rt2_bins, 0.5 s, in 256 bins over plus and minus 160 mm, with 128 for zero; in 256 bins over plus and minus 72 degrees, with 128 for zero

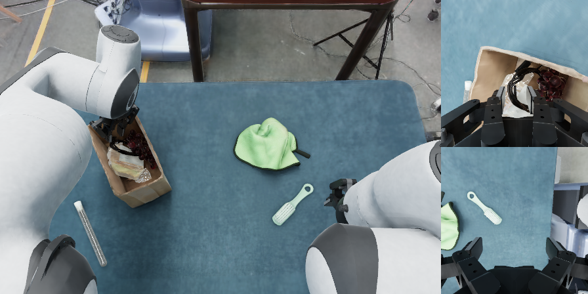R 324 -252 305, -2 2 -100, -100 2 3, 85. L 597 260 145, -21 32 -93, 66 -65 -37, 30. Camera 252 -38 876, 39 0 -92, 1 -100 0

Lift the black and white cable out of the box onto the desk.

0 128 128 128 128 128 128 0 133 133 123 126 132 83 165
